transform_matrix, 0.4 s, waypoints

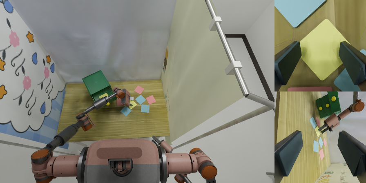R 169 -200 180, 72 63 -28, 43 -8 90, 47. L 539 -29 31, 0 -41 -91, -100 1 -1, 53. Camera -8 -49 1373, 44 -3 -90, -2 -100 2
right matrix: -0.548 0.427 0.720 0.169 0.769 -0.082 0.634 -0.200 0.330 0.901 -0.283 0.180; gripper: 0.047
left matrix: -0.007 -1.000 0.004 0.539 -0.914 0.005 -0.405 -0.029 0.405 -0.007 -0.914 0.031; gripper: 0.053

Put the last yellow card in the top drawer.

right matrix: -0.551 0.428 0.716 0.168 0.764 -0.084 0.639 -0.197 0.334 0.900 -0.281 0.180
left matrix: -0.012 -1.000 -0.006 0.531 -0.916 0.013 -0.400 -0.038 0.400 0.001 -0.916 0.023; gripper: 0.052
